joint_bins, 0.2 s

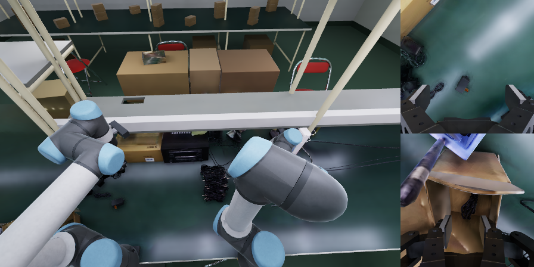R joints -221 -86 130 -140 -69 96, 476 -412 111, 31 20 -93, -69 72 -7, 33. L joints -204 -116 115 -90 -90 17, 336 288 317, 1 0 -100, -66 -75 -1, 85. Camera -96 -50 967, 66 -2 -75, -4 -100 0

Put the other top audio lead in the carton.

128 122 126 136 128 128 100 128 128 128 128 128 128 255
